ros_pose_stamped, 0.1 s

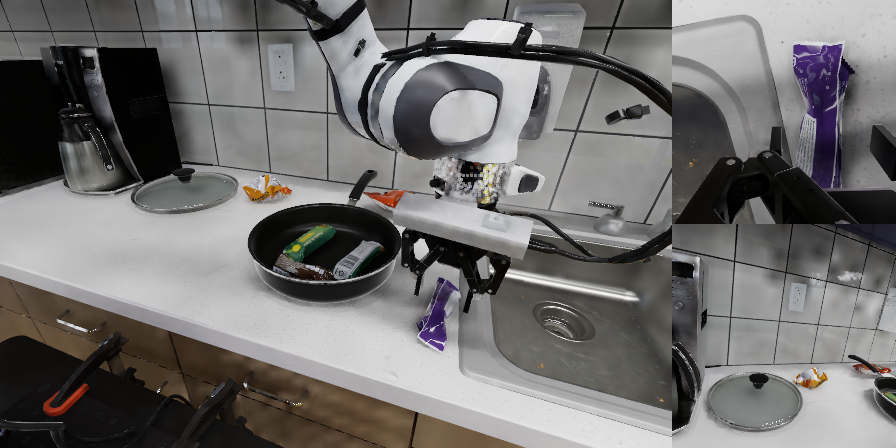R 417 -357 40, -3 1 -100, 16 99 1, 67. Camera 9 -335 362, 83 30 -47, 34 -94 1
pose: {position: {x: 0.4171, y: -0.3572, z: 0.0402}, orientation: {x: -0.081, y: -0.997, z: -0.004, w: 0.014}}
gripper: {position: 0.0667}

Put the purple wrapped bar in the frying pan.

pose: {position: {x: 0.4214, y: -0.3592, z: 0.0262}, orientation: {x: -0.080, y: -0.997, z: 0.000, w: 0.002}}
gripper: {position: 0.0662}
